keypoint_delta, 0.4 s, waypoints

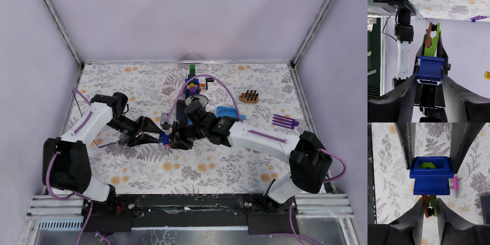R -44 801 387, -80 59 6, 8 0 100, 18. L -95 763 394, 76 62 -18, 16 9 98, 35. Camera 958, 0 86 51, 100 0 0

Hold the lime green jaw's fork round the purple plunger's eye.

R498498500501501513499500489 L510513496495502485497502507
